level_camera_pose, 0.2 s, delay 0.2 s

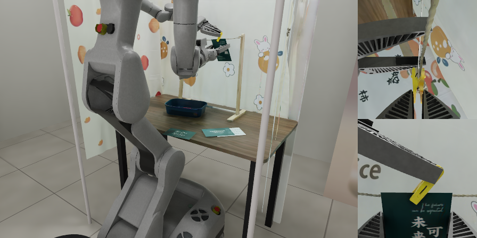R 238 119 1502, 61 -24 75, 76 -9 -65, 97. L 222 51 1472, 82 34 -46, 57 -41 71, 13. Camera 516, 0 35 94, 100 0 0
R559530626561476575576491435097 L555513618582534454557459571013

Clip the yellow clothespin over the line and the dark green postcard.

R559530626561477576576490436095 L555512618582535454558459571040
